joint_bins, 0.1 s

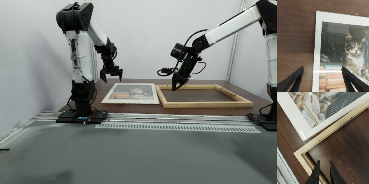R joints 63 105 74 -35 0 4, 197 -19 78, 20 35 -91, 86 -52 -2, 24. L joints -9 87 53 -29 0 -13, 350 347 79, 45 -7 -89, 6 -99 10, 92. Camera -560 130 303, 95 6 -31, 6 -100 0

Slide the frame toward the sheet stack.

123 122 121 128 129 130 72 128 130 125 133 128 128 250
